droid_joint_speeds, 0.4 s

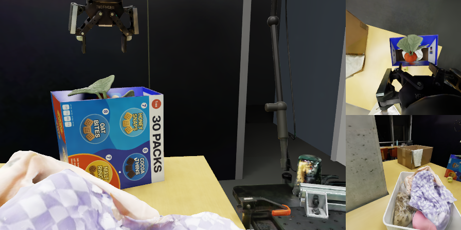R joints -34 22 14 -90 -18 121 -123, 649 -303 335, 9 -23 -97, -94 -35 0, 89. Camera 538 471 357, -6 -97 -22, -100 6 0

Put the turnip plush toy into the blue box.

[0.02, 0.00, -0.02, 0.00, 0.01, -0.01, 0.00, 0.00]
